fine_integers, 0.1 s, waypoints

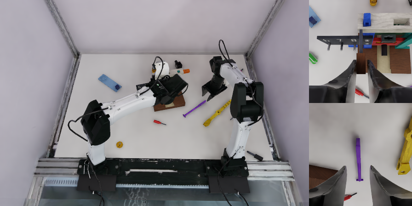R 377 -250 71, 2 -5 -100, -81 -58 1, 35. L 344 26 222, 85 23 -48, 24 -97 -3, 14. Camera -185 27 990, 49 1 -87, 1 -100 -1
37690,-24979,7091,27639,-14231,673,3480,34440,2613,22152,-25664,-2850,-15060,1371

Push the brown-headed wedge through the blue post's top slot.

37606,-24972,7074,27681,-14153,494,3392,34618,1806,22624,-25921,-3077,-15306,0
